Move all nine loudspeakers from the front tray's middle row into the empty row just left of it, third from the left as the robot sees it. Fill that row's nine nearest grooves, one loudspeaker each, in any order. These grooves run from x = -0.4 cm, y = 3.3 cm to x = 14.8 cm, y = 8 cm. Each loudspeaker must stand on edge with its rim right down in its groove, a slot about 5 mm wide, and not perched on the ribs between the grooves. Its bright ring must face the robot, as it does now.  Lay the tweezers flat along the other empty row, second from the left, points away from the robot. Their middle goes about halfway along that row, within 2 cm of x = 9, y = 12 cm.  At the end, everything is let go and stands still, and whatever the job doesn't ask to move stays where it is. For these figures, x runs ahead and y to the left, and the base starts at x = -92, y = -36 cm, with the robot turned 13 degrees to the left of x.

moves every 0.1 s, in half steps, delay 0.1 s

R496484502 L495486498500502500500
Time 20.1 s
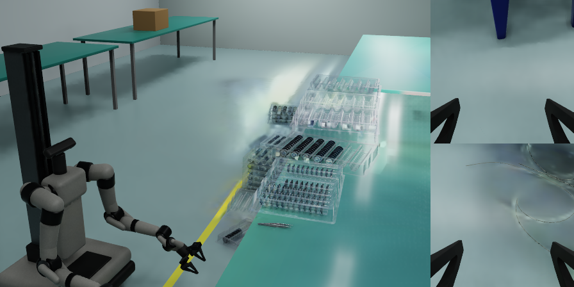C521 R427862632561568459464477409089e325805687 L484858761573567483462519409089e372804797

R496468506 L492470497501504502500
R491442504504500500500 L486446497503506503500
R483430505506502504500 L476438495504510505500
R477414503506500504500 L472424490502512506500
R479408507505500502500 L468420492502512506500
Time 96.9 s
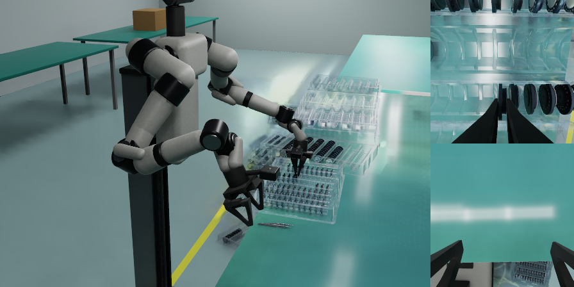C521 R528659525543589483463500407089e442631563 L583704693491597477405499531009e507619726

L506496498
hold
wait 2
L502502499
L504506498
L504510498
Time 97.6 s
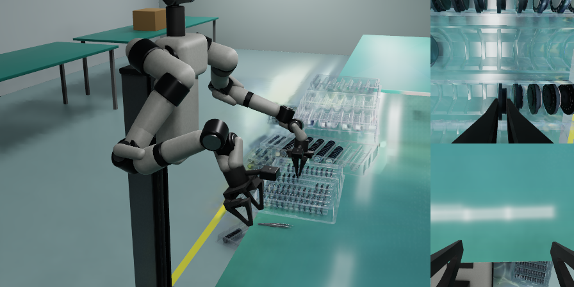C521 R528659525543589483463500407089e442631563 L584705693492597477405500531009e507619726

L506508498
L506508498
L506508498
L506502500
L506498500
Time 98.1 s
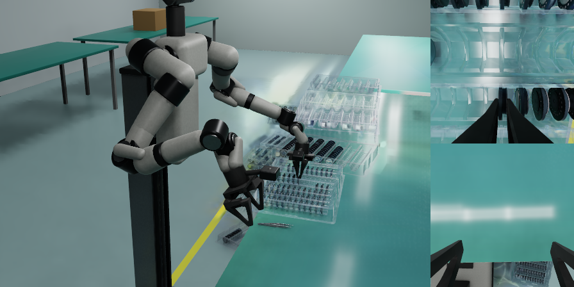C521 R528659525543589483463500407089e442631563 L585707693492597477405499532009e509620724

L504498500
L504498500
L504498500
L504498500
L504498500
L504498500
L497498503
L490500508
L492502507
L492504506
L495502504501500502510
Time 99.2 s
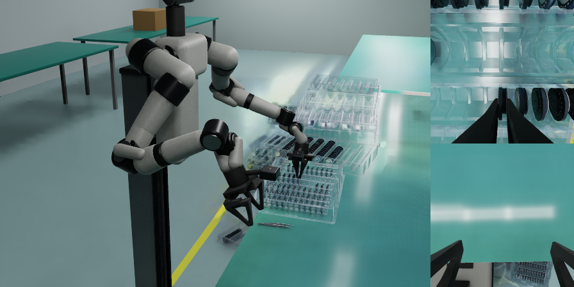C521 R528659525543589483463500407089e442631563 L585707693493597477405501532009e508620725

L499502503501500502510
L499476503500500500508
L497450503
L506444493
L510460487
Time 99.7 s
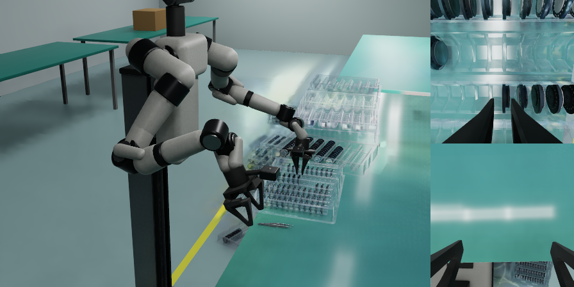C521 R528659525543589483463500407089e442631563 L586700692495597477405502532017e508619726

L523476460
L540482445
L541486448
L538496465
L528504469
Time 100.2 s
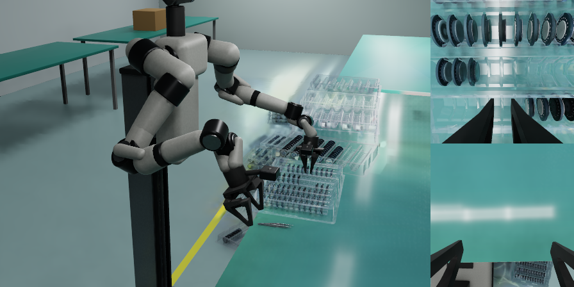C521 R528659525543589483463500407089e442631563 L593697682494597476406502533017e514619722

L521506472
L519502477
L517502484
L509508490
L504510494
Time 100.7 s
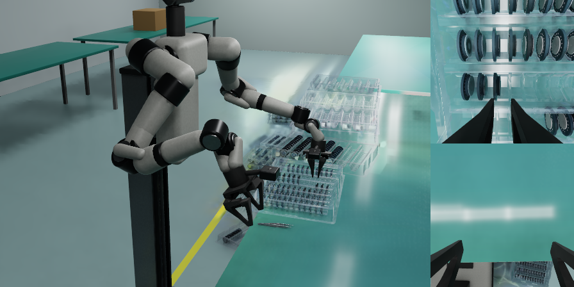C521 R528659525543589483463500407089e442631563 L598698675494597476406502533017e519621716

L503512497
L504512494
L502510495
L503508492
L503504497
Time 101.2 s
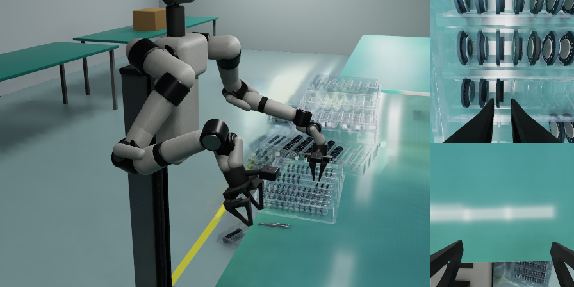C521 R528659525543589483463500407089e442631563 L599702674492597477405500532017e521622714

hold
hold
hold
L500508500
L500518500
L500524500
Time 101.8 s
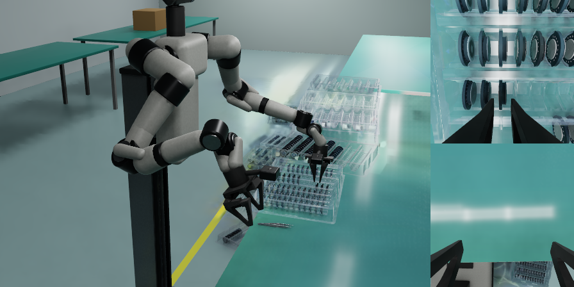C521 R528659525543589483463500407089e442631563 L599703674493597477405500532017e521622713

L499522498
L502512499500500500490
L501504497500500500490
L501500497500500500495
hold
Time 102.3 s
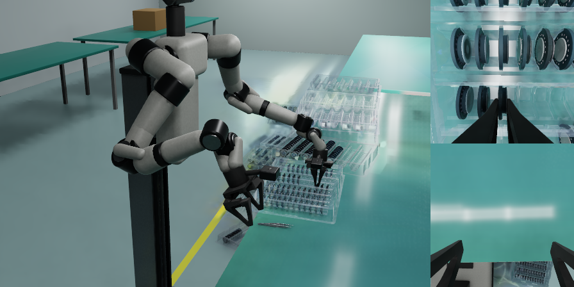C521 R528659525543589483463500407089e442631563 L599707674493597477405500532008e522623711

L498474501
L500448500
L497432508
L493434514
L473460544
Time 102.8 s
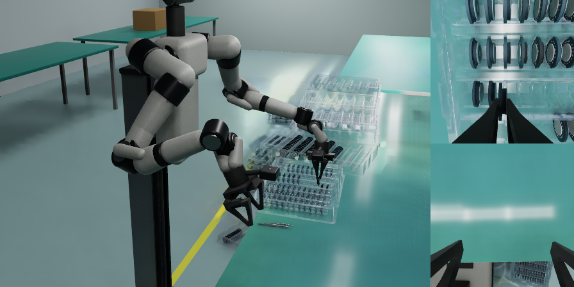C521 R528659525543589483463500407089e442631563 L600697673494597476406502533009e520621715

L459480564
L459496563502498506500
L457508557502498506500
L459512552
L461514553e471484529
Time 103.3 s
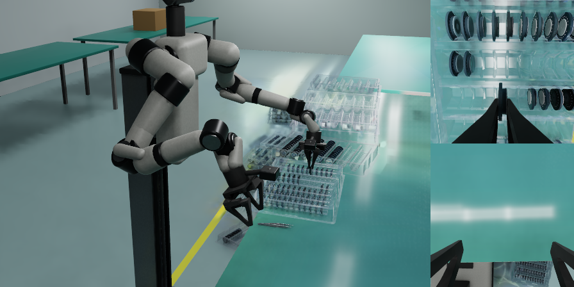C521 R528659525542589483463500407089e442631563 L593693685493597476405501531009e513618724

L473524535e486490514
L485530517
L493530509
L494520502
L502510499
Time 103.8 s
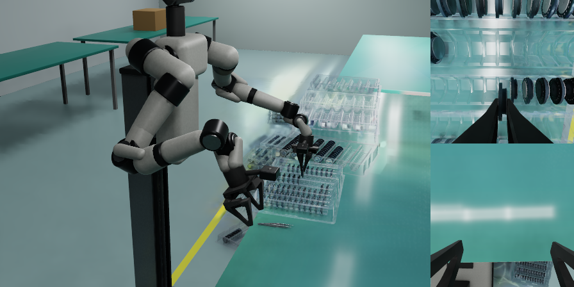C521 R528659525543589483463500407089e442631563 L588700692492597477405499531009e510617726

L506510500
L502514499
L501514497
L503512497
L503512497
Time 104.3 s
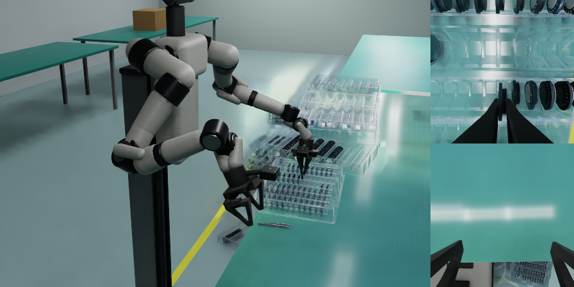C521 R528659525543589483463500407089e442631563 L589703692492597477405500531009e511618725

L502506499
hold
hold
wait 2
L502502499
L502504499
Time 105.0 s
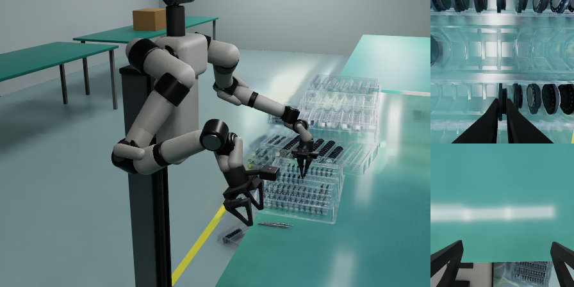C521 R528659525543589483463500407089e442631563 L589704691492597477405500531009e512619723

L501508497
L501510497
L505510496
L507508497
L506504498
